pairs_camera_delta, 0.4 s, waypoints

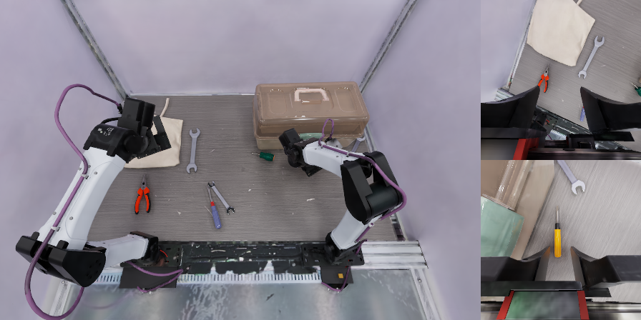R 286 12 924, 67 -2 74, 42 83 -36, 48. L -293 -35 733, -31 -14 94, 91 -34 24, 90. Camera 864, -1 -49 -87

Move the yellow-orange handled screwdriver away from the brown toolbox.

R: position x=+18 y=+17 z=+47 rotation rx=-0.5 ry=-1.3 rz=-0.3 grip=-1 | L: position x=+0 y=+0 z=+0
